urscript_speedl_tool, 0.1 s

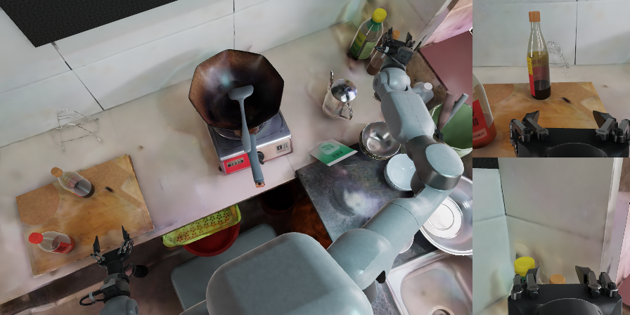R 586 1027 844, 34 29 89, 93 0 -36, 60. L -418 1171 153, -36 38 85, 92 0 39, 88. Camera 1312, 0 94 33, 100 0 0

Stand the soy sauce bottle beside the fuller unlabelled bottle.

speedl(in_tool([0.000, 0.000, 0.000, 0.00, 0.00, 0.00]), a=5) # right
rq_move(84) # right
speedl(in_tool([0.084, 0.002, 0.106, 0.57, 0.05, -0.30]), a=5) # left
rq_move(0) # left
